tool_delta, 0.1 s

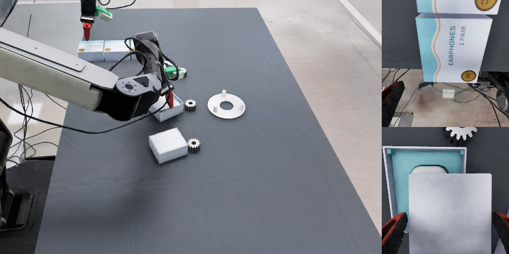R -66 742 870, 21 97 7, 59 -7 -80, 77. L -391 705 1236, -17 99 -3, 11 -1 -99, 99. Camera 820, 3 71 71, 100 -4 0

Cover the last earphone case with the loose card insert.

R501500498501500499493 L500500500500500500501
